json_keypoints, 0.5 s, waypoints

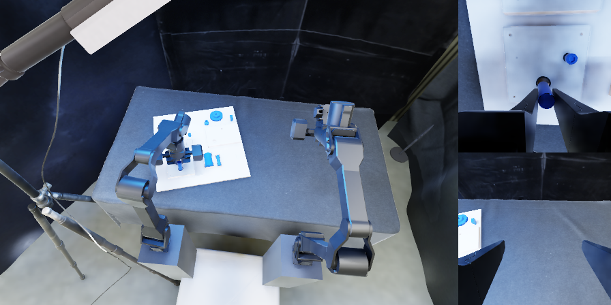R 357 -246 286, 77 2 -64, 1 -100 -2, 86. L 296 232 61, 4 9 -100, 26 -96 -7, 13. Camera -168 7 952, 51 3 -86, 8 -100 2
{"right": {"points": [265.4, -248.1, 362.6, 357.0, -193.1, 286.5, 357.7, -299.1, 284.6]}, "left": {"points": [291.6, 221.8, 180.3, 300.8, 216.2, 59.7, 292.1, 248.2, 62.1]}}

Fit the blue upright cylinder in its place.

{"right": {"points": [265.4, -248.1, 362.8, 357.0, -193.1, 286.7, 357.8, -299.1, 284.9]}, "left": {"points": [293.1, 221.3, 174.7, 300.6, 223.2, 54.5, 295.5, 242.5, 56.2]}}
